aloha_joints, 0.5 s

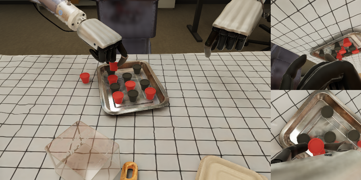R joints 56 -85 3 -86 -86 40 -12, 353 -31 63, -21 30 -93, 60 79 13, 29, tips 1 96 117, -10 124 143, -23 81 103, -33 82 79, -50 83 72. L joints -44 -61 -4 -82 109 41 -27, 393 235 128, -32 -52 -79, 85 -52 1, 34, tips 16 91 120, 37 120 141, 35 78 87, 45 82 71, 57 85 57. Camera 863 31 362, -79 1 -62, 0 100 1
[-0.765, -1.058, -0.077, -1.429, 1.909, 0.724, -0.466, 0.33, 0.016, 0.091, 0.120, 0.037, 0.120, 0.141, 0.035, 0.078, 0.087, 0.045, 0.082, 0.071, 0.057, 0.085, 0.057, 0.973, -1.490, 0.052, -1.496, -1.493, 0.702, -0.212, 0.27, 0.001, 0.096, 0.117, -0.010, 0.124, 0.143, -0.023, 0.081, 0.103, -0.033, 0.082, 0.079, -0.050, 0.083, 0.072]

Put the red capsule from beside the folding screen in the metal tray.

[-0.761, -1.050, -0.059, -1.405, 1.936, 0.757, -0.496, 0.39, 0.016, 0.092, 0.120, 0.037, 0.119, 0.141, 0.035, 0.078, 0.087, 0.045, 0.082, 0.071, 0.057, 0.085, 0.057, 1.335, -1.661, -0.088, -1.045, -1.815, 0.695, 0.757, 0.09, 0.001, 0.096, 0.117, -0.010, 0.124, 0.143, -0.023, 0.081, 0.103, -0.033, 0.082, 0.079, -0.050, 0.083, 0.072]
